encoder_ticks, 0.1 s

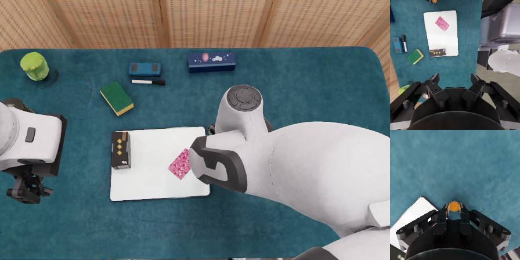R joints 17 20 0 -137 1 157 8, 479 -108 36, 0 1 -100, -61 -79 0, 27. L joints 1 -40 1 -153 1 113 44, 335 262 315, 0 0 -100, -100 -4 0, 85. Camera 213 -19 857, 37 0 -93, 4 -100 1
2237,2281,2047,493,2059,3836,2140,27,2060,1595,2060,310,2057,3334,2550,85

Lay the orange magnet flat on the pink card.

2263,2245,2053,485,2053,3805,2179,0,2060,1595,2060,310,2057,3334,2550,85
